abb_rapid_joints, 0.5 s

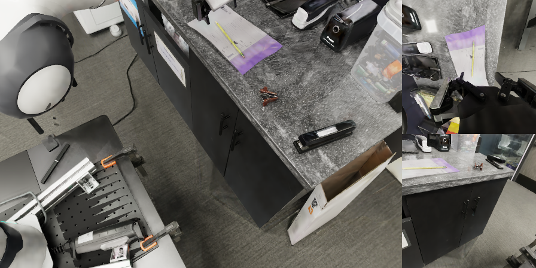R joints 13 44 14 -73 -14 131 -62, 752 308 123, 25 7 -97, -97 0 -25, 84. Camera 367 -263 706, 22 39 -89, 87 -49 0
MoveAbsJ [12.8,44.1,14.0,-72.9,-13.6,130.8,-61.7], vmax, fine, tool0;
g_MoveTo 84.0;

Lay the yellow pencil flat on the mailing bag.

Stop;
